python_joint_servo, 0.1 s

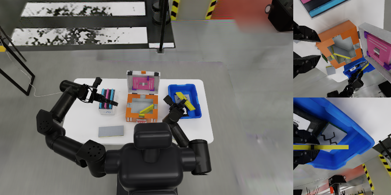R joints -12 -12 28 -99 61 72 28, 526 -313 89, 67 -44 -60, 34 -55 77, 13. L joints -73 63 -68 -87 86 71 -35, 441 216 228, 2 -70 -71, -48 -63 61, 35. Camera -129 30 1339, 49 -3 -87, -3 -100 2
right.servo_j([-0.212, -0.211, 0.487, -1.736, 1.059, 1.255, 0.488])
right.gripper.move(0.013)
left.servo_j([-1.269, 1.094, -1.182, -1.525, 1.495, 1.246, -0.606])
left.gripper.move(0.035)

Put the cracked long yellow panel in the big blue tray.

right.servo_j([-0.215, -0.212, 0.488, -1.736, 1.059, 1.256, 0.490])
right.gripper.move(0.027)
left.servo_j([-1.269, 1.104, -1.190, -1.549, 1.454, 1.233, -0.632])
left.gripper.move(0.075)
